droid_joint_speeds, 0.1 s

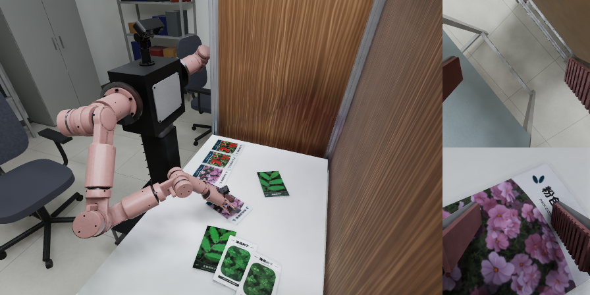R joints -79 51 72 -117 44 59 7, 444 -223 17, 52 46 -72, 66 -75 0, 62. L joints -142 -36 87 -131 -94 135 -26, 358 502 325, 30 -2 -95, -66 -73 -19, 81. Camera 620 -878 775, -28 78 -56, 94 34 0

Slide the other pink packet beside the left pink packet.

[-0.26, -0.33, -0.14, -0.36, 0.32, -0.31, -0.30, 0.25, 0.00, 0.00, 0.00, 0.00, 0.00, 0.00, 0.00, 0.00]
